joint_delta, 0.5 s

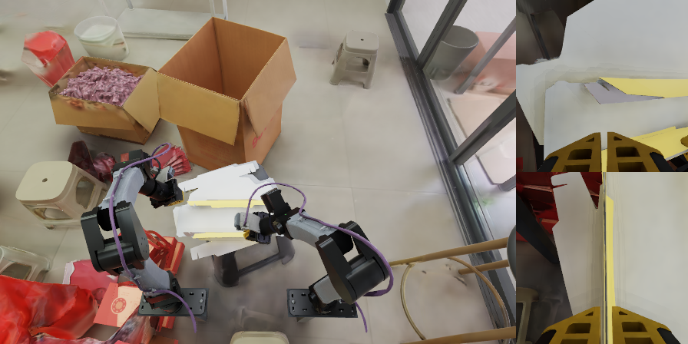R joints 31 86 35 -11 -36 -52, 208 8 550, 2 71 -71, 100 1 5, 3. L joints 16 96 68 -60 27 2, 309 238 601, 15 -43 -89, 20 -87 46, 0. Camera -113 -43 1435, 54 1 -84, 1 -100 -1

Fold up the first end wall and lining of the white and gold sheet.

R467568569365438344497 L505516490503523497500
